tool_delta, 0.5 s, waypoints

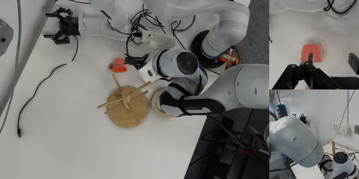R 4 1189 301, -44 87 22, 89 46 -4, 70. Camera 1252, 0 99 16, 100 0 0

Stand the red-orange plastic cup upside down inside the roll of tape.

R496466527498498497501
